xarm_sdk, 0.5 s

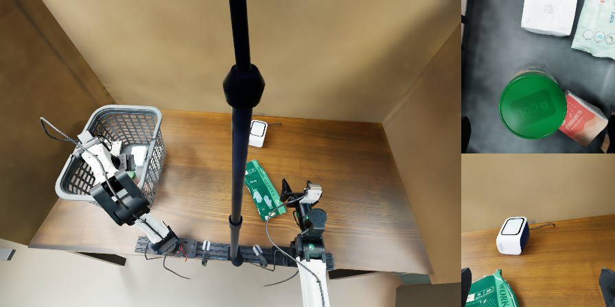R 246 -229 190, 99 12 -5, 11 -98 -19, 102. L 267 493 157, 27 5 -96, 25 -97 2, 97. Camera -147 15 979, 54 3 -84, 8 -100 1
right.set_servo_cartesian([246.2, -229.0, 190.4, -104.3, -78.7, -68.9])
right.set_gripper_position(850)
left.set_servo_cartesian([266.6, 492.7, 157.5, 178.7, -16.0, 14.6])
left.set_gripper_position(811)

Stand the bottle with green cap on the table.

right.set_servo_cartesian([246.2, -229.0, 190.5, -104.0, -78.8, -69.2])
left.set_servo_cartesian([264.3, 493.8, 158.6, 179.9, -16.8, 14.3])
left.set_gripper_position(813)
